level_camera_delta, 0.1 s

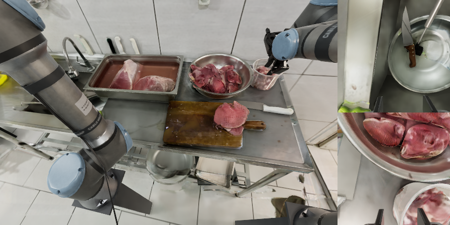R 411 497 574, -7 97 22, 6 -21 97, 43. L -644 495 570, 17 98 -10, 1 10 99, 51. Camera 919, -8 81 59, 100 10 0

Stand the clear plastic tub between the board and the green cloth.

R549516502495497491501 L500500500500500500501
